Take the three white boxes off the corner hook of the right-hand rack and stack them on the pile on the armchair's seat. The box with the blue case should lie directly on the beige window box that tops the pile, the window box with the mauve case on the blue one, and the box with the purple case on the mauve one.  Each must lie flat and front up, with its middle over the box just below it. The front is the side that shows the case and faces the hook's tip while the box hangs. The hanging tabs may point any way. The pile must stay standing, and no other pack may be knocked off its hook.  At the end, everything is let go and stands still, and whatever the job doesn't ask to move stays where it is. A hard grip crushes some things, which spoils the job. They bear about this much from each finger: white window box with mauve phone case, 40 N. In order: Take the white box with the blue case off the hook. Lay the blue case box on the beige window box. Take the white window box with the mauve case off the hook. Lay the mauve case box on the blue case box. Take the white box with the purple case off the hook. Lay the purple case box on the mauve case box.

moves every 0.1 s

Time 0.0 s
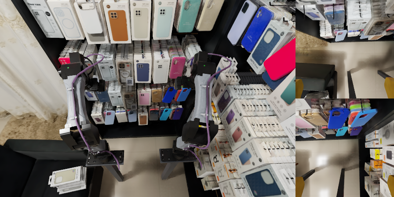C553 R557650384497590544600502503093 L430650379497590544600501505093

R501498501502502499475
R503496502504504497475
R506491504508508495486
R508485505512512493500
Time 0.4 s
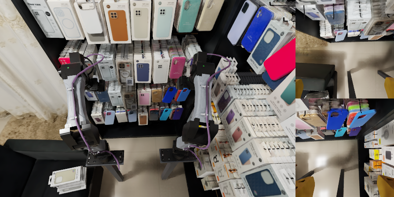C553 R557650385500589546600500500069 L430650379497590544600501505093

R511477505517515491500
R513472506520518489500
R516471508522520489500
R518470510523522488500
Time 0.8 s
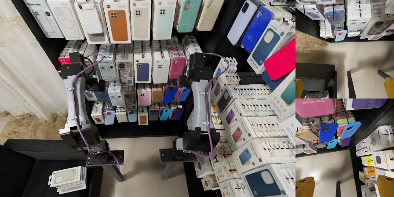C553 R559645386514581558599491488068 L430650379497590544600501505093

R520470510524523488500
R520467510524523488500
R521465510525524489500
R522464509526524489500
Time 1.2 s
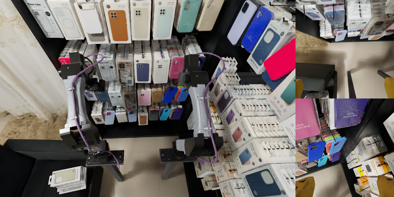C553 R562640389533567567594484469068 L430650379497590544600501505093

R522464508527524489500
R522463506527524489500
R522460506528524488500
R521459505528524489500
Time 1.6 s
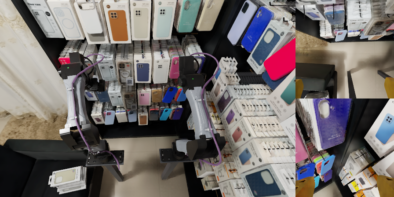C553 R566634392552549570585481451068 L430650379497590544600501505093

R521459503528524489500
R520458501529524489500
R520459500528524489500
R518459499528524489500
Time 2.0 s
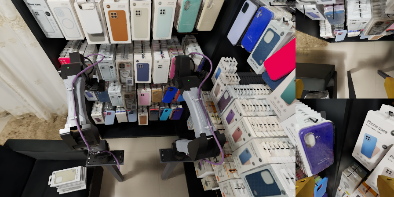C553 R570627395569528567572485433068 L430650379497590544600501505093

R518460499527523489500
R517464499524522489500
R518470501520522490500
R518473502517521491500
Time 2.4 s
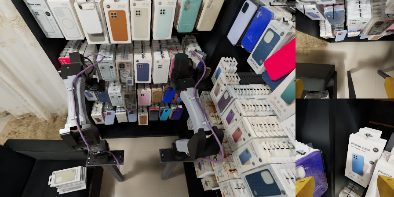C553 R574619397582507558558493419068 L430650379497590544600501505093

R522479503514522492500
R524483503512522492500
R527486502509522493500
R526488501508521494500
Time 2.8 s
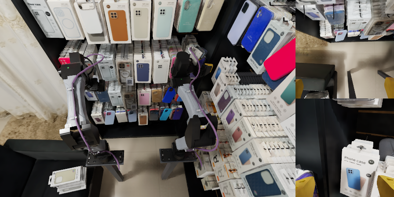C553 R580617401591495541541496409068 L430650379497590544600501505093

R525489499507519496500
R525491498506517497500
R518492495505512498500
R516491495505510499500
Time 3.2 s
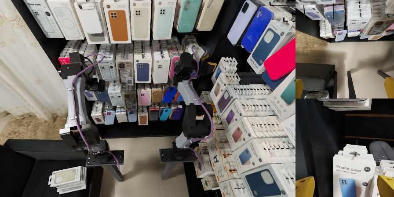C553 R586617403596490527527498404068 L430650379497590544600501505093

R515489495505508499500
R516491497503508499500
R514492499502507499500
R510490498503505500500
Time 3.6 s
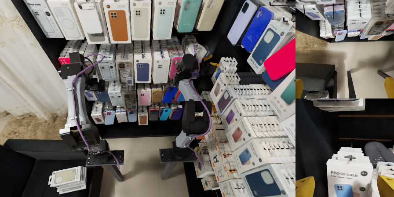C553 R590617402597489520520499402068 L430650379497590544600501505093

R509490498503504500500
R510490498503504500500
R512492499502504500500
R510493501501504500500
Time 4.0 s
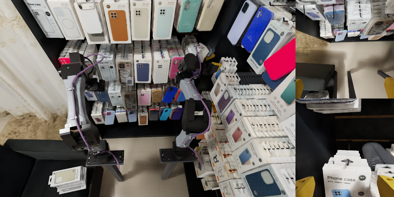C553 R593616402598489517517501401068 L430650379497590544600501505093

R507494501
R504493501
R503493500
R503493500
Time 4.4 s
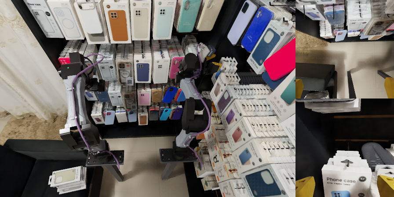C553 R594616402598489516516501401068 L430650379497590544600501505093

R503493500
R503495500
R502498500
hold
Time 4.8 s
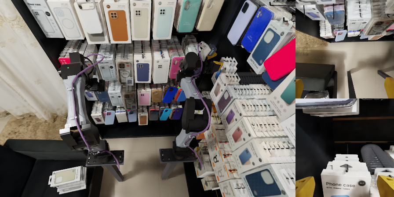C553 R594615402598489514515502401068 L430650379497590544600501505093

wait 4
R506500503500497500500
R513500505500494499500
R517500505501498499500
R515498505502501499500
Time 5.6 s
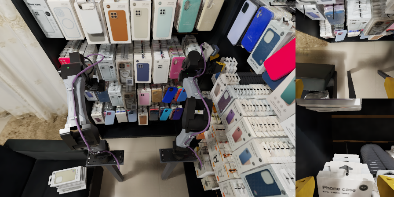C553 R599616402599489513513500401068 L430650379497590544600501505093

R511495504505504500500
R511498506504506500500
R511500503503506500500
R511500499503506500500
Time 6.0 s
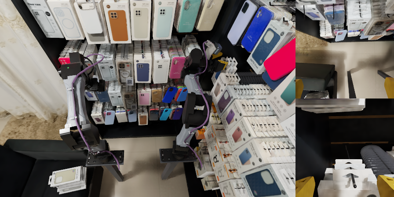C553 R603616405599489507507502400068 L430650379497590544600501505093

R509497496503504500500
R508496497504504499500
R508498498503503499500
R507500500502503500500
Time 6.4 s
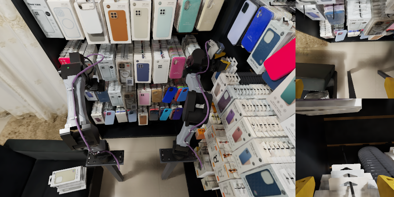C553 R606615404599489503503504400068 L430650379497590544600501505093

R506501499
R505499499
R505501499
R504502499501501500500
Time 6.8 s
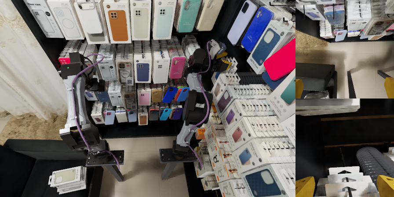C553 R608615403599489501501504400068 L430650379497590544600501505093

R503502500
R501502501
hold
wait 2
R500501501501500500495
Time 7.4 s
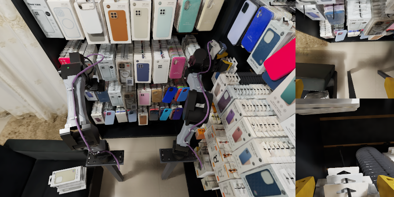C553 R608615403599489500500504400067 L430650379497590544600501505093

R500501501501500500495
R500500500501500500493
R500499500501500500493
R500499499501500500493
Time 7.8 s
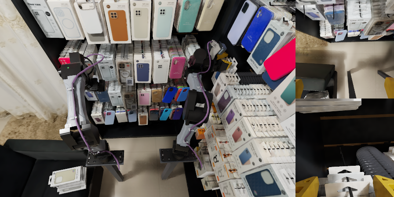C553 R609616404599489500500504400058 L430650379497590544600501505093

R500499499501500500493
R500499499501500500493
R500499499501500500493
R499499500501499500493
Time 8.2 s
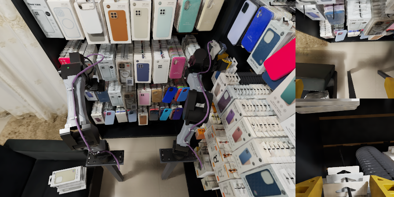C553 R609616403599489499500505400050 L430650379497590544600501505093

R499499500500499500493
R499499500500499500495
R499499500499499500495
R497498500499499500506
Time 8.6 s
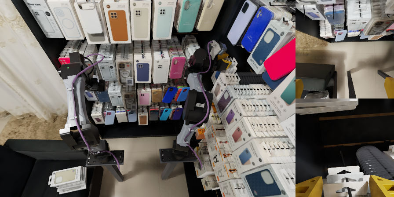C553 R609616403599489499500507400050 L430650379497590544600501505093

R495497500
R491496499498497499500
R488494498498496499500
R483492498498495499500
R478489497497494499500
R475489496496493499500
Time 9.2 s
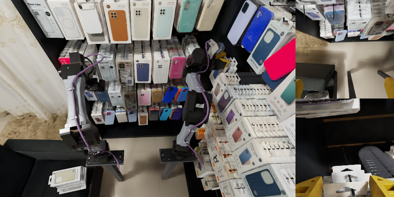C553 R605614404599489503504507400050 L430650379497590544600501505093

R474490493496493499500
R471493492496491499500
R468496492495489500500
R468499492494487500500
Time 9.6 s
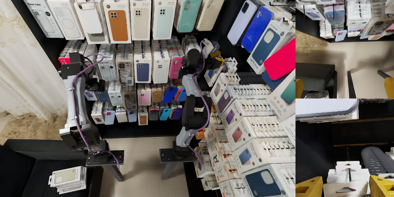C553 R596611403599489512513506401050 L430650379497590544600501505093

R470502491495486501500
R472506491495484502500
R473510493494482502500
R470514494494480503500
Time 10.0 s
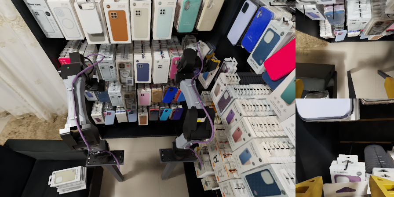C553 R588610398596492526527504404050 L430650379497590544600501505093

R468517494493478504500
R465521495494477506500 L500501502502498499500
R463524493496477508500 L500501504503496498500
R461528493499479511500 L501502508507492497500
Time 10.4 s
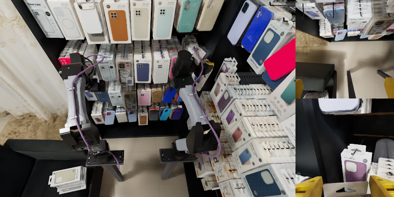C553 R577612395588497547547506412050 L430652379497590544600500507093

R460531492502481513500 L501499512511488495500
R460531492505484514500 L503497514516485493500
R462529490508486516500 L503492517519482492500
R463527488509488516500 L504489518522481491500
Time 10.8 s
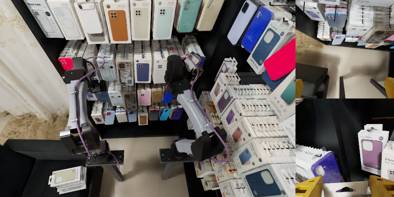C553 R563618393577506563561518423050 L431656382496586550598493520093

R465526486510489517500 L503488520523481489500
R466525485511490517500 L503488520523481488500
R468524485511491517500 L503487520523481487500
R469522485511492517500 L504485520524482486500
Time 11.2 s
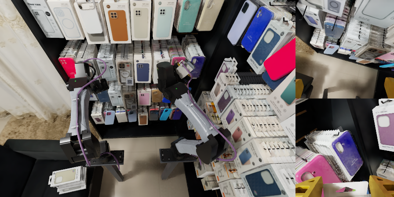C553 R550624391565512575568537436050 L432658385495578562591479535093

R470520484512493516500 L504484519524483485500
R470520484512493516500 L504483517524483484500
R472519484512494516500 L505482517525484484500
R471517486513495517500 L506481515525485483500
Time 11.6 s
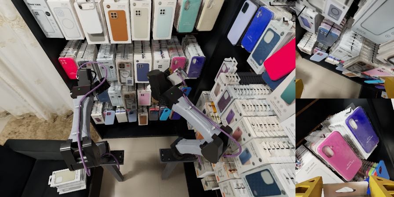C553 R537630388551515585567554450050 L433660388495569573581460544093

R470517489514496518500 L506480514525486482500
R469518494514497519500 L505478513525487482500
R468517499513499519500 L505478511524489483500
R474512502512501516500 L505477510521491486500
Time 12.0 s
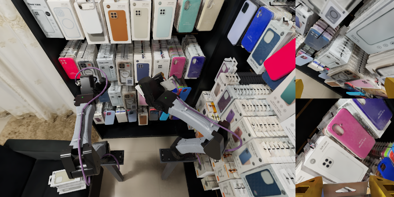C553 R526636387541516590560569460050 L435661390495558581567441546093

R472513505512501517500 L505476508520492486500
R470513506512501518500 L505477507520493486500
R472512506512501517500 L504479505519494487500
R468514506512500518500 L505480504519494486500
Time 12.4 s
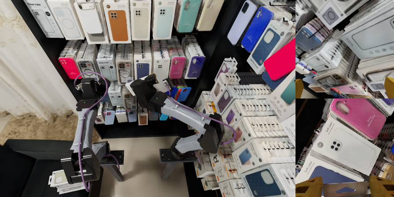C553 R515641389535516592550580467050 L436661391495549587555429543093

R467514507512500519500 L506478504520494485500
R469511506511500518500 L506478503519495486500
R467513507511500519500 L505478502519495486500
R466513507512499520500 L505477501520495485500
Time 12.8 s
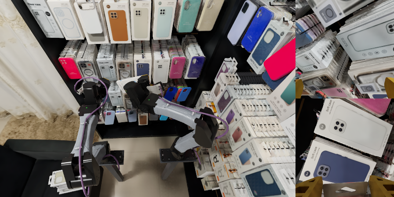C553 R505645392530515594537589475050 L438661391497540592543418537093

R469513506511499518500 L505478500519496486500
R467514507511498519500 L505477499519496485500
R464513507511497521500 L505476498520496483500
R470511505510498518500 L504477498518497486500
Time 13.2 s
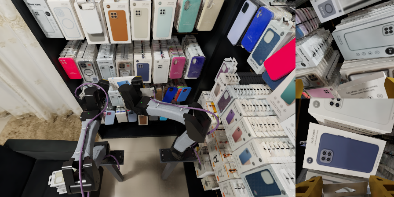C553 R494650394525511596523596483050 L439662390498531595529409530093

R470511504509497517500 L504478497519497485500
R472509502509497516500 L504477497519498485500
R473509502508496516500 L504478496518498486500
R481508500506497512500 L503476497515499490500
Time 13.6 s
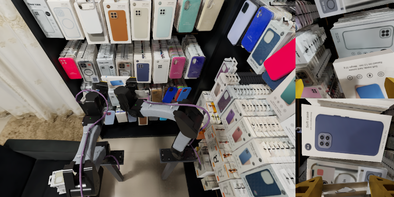C553 R486653396520508598512599489050 L440662389499522598515404522093

R485506497505497510500 L503475497515499491500
R486505495504497508500 L503477496514499491500
R484507494503497507500 L503481495513500491500
R485509495503497505500 L502481496512500492500
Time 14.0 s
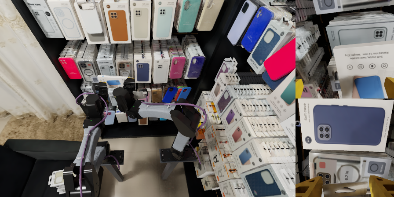C553 R482653395517507598505600492050 L441662388500516599507402516093

R488508496502498504500 L502480497512500494500
R489505495502498504500 L502481496511500494500
R490504493502498503500 L503481496511500495500
R489504492502497504500 L503481495511500495500
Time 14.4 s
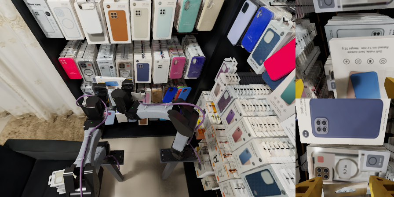C553 R479654394514506599503600493050 L441661388500512599502401512093

R491503494502498503500 L503482496510500496500
R494504496502499503500 L501482497509500497500
R496504497 L500482498508499498500
R497504497 L500483498508499499500
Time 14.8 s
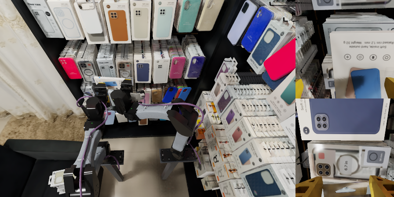C553 R478654394513506599502600494050 L442661387501510600499400510093

R497504497 L500483498508499499500
R498504497 L500486498506499499500
R498505497 L499490499504499500500
R500504498 L499495499
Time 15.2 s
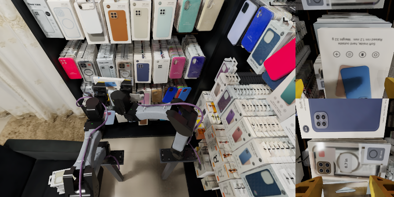C553 R477654393512505599500600495050 L442657387500504600499400504093

R501503499
R502501500
R502500500
hold
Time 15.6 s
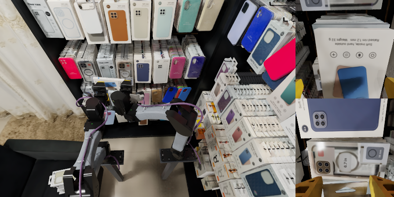C553 R477655393512505599499600495050 L442657387500504600499400504093

hold
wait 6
R500501499 L500497500501501500500
R499501498500499499500 L500494500
R498501498 L501491500502501500500
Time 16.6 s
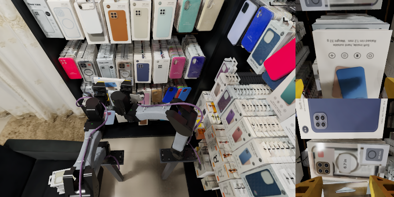C553 R477655393513505599501600495050 L442657387500504600499400504093

R497500497 L501489500
R495499497500498501500 L500489500
R495498496 L500490501
R496498497 L500492500
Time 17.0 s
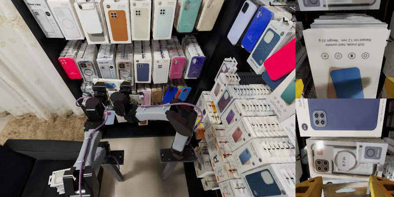C553 R476655392512505599502600495050 L442656387500503600499400503093

R497498498 L501493500
R498498499 L500493500
R498499499 L500494500
R498499499 L500494500
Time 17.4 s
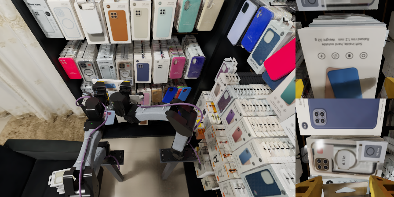C553 R476655392511505599502600495050 L442655387500502600499400502093

R499498500 L502496500
L502498500
L501500500
R500498501
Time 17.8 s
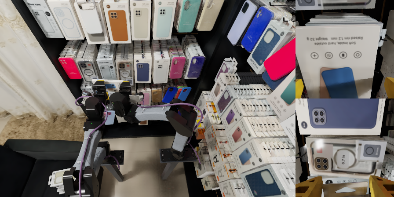C553 R476656392511505599502600495050 L442654387501501600499400501093

R500497501
R499497501
R499497501
R499497501
R500497500
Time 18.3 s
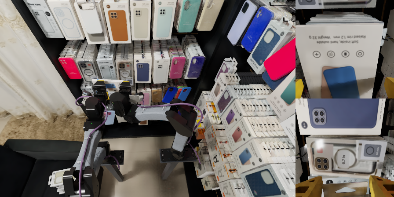C553 R475655392511505599501600495050 L442654387501502600499400502093

R500498500
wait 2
L500502500
L500504500
L500504500
L500504500
L499503500
L500503500
L500503500
L500503500
L500503500
L500503500
L499503500
L499501500
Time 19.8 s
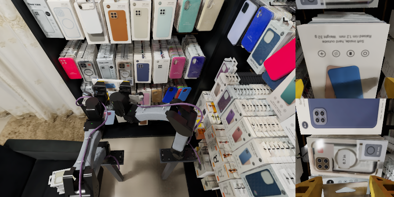C553 R475655392511505599501600495050 L442655387501502600499400502093

hold
hold
hold
hold
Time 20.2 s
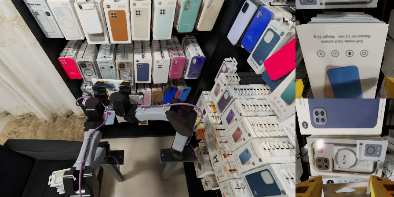C553 R475655392511505599501600495050 L442655387501502600499400502093

hold
R497500498500498500500
R495500496
R493500494500497500500
R492500492500496500500
R491500492500496500500
R492500492500497500500
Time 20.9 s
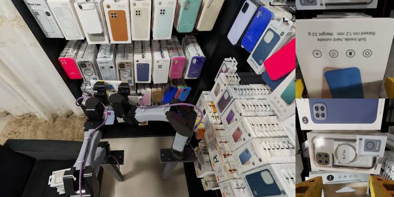C553 R473655390508505600501600495050 L442655387501502600499400502093

R494500494
R496500496
R498500498
R498500499
hold
L501500501499500500495
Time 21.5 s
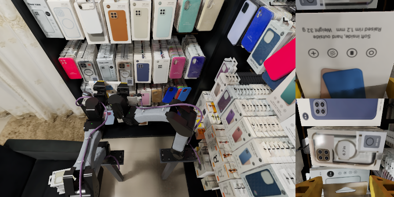C553 R472655389507505600501600495050 L442655387501502600499400502092

L501500501499500500495
L501500501499500500493
L501500500500500500493
L500499500500500500493
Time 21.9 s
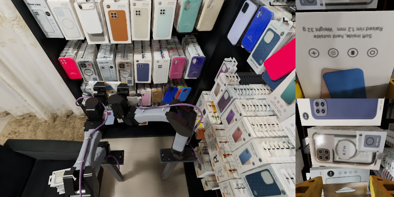C553 R472655389507505600501600495050 L442655387501502600499400502088

L500500500500499500495
L500500500500499500495
L500499500500500500506
hold
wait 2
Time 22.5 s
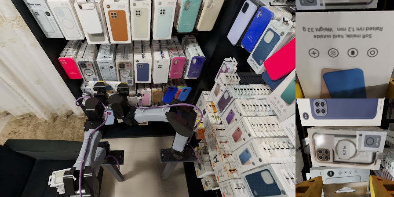C553 R472655389507505600501600495050 L442655387501502600499400502088

R500501500500499500516
R500501500500499500516
R500501500500499500511
hold
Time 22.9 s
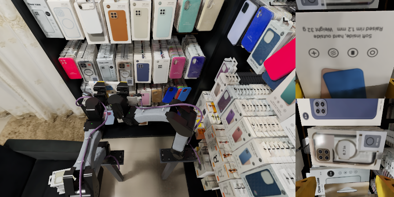C553 R472655389507505600501600495065 L442655387501502600499400502088

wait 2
R502500497500500500495 L498498500
R503500494500500499495 L496498500
R508499490499500498504 L493498499
R514498488499501497505 L490498498
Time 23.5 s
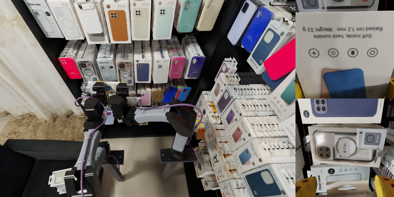C553 R471654387505505600500600495065 L440655387499502600499400502088

R524496488497503493500 L487498498500500500500
R532496489496505489500 L486500498
R539497492495507485500 L482503499498499502500
R544498494494509482500 L479505500497498504500
